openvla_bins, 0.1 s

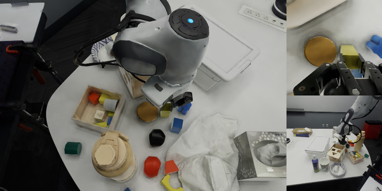R 75 39 606, 0 46 89, 100 3 -1, 29. Camera 612, 0 -46 -89

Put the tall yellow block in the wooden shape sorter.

127 121 116 128 126 125 1
